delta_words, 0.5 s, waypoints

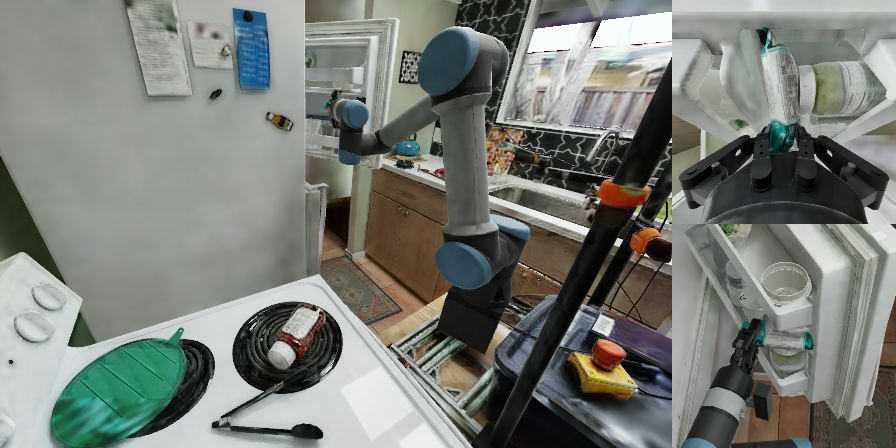R -14 57 1138, -27 0 96, 0 100 0, 34. Camera 518, 2 44 90, 100 -5 0

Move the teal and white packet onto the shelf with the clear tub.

R left 10 up 8 near 11 close 34
